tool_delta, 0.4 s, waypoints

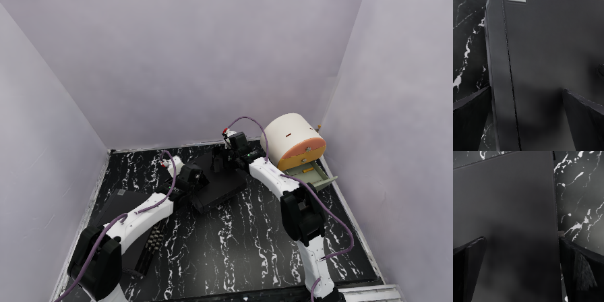R -45 747 566, -55 63 56, 84 35 43, 84. L -162 748 472, -16 61 78, 84 -33 43, 86. Camera 873, -2 76 65, 100 3 0

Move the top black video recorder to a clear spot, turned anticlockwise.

R485528517507504501499 L493555523482511489498
